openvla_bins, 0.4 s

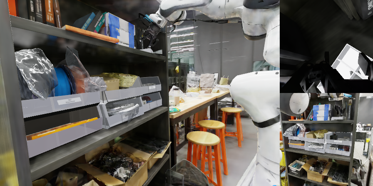R 23 -327 941, -54 71 46, 83 37 41, 54. Camera 624, -5 -99 -11

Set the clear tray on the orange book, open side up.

114 143 145 128 128 125 157
